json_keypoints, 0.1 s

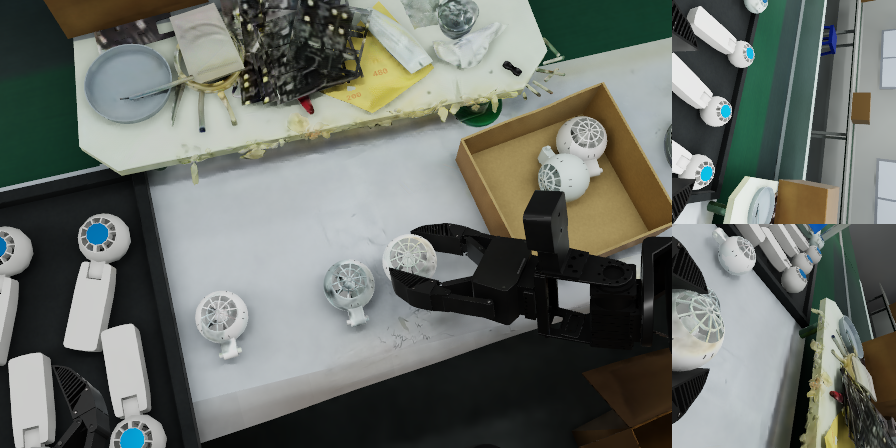R 358 -179 79, 77 49 -41, 35 -86 -37, 60. L 474 224 200, 94 -14 -30, -14 -99 2, 94. Camera 233 21 889, 24 -19 -95, -61 -79 0
{"right": {"points": [265.6, -237.4, 127.9, 344.5, -144.4, 94.0, 372.5, -213.6, 64.4]}, "left": {"points": [360.9, 240.9, 236.1, 465.9, 167.4, 200.9, 482.3, 280.6, 199.2]}}

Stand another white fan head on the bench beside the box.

{"right": {"points": [265.9, -238.1, 117.0, 347.0, -150.7, 80.5, 370.5, -209.3, 55.5]}}
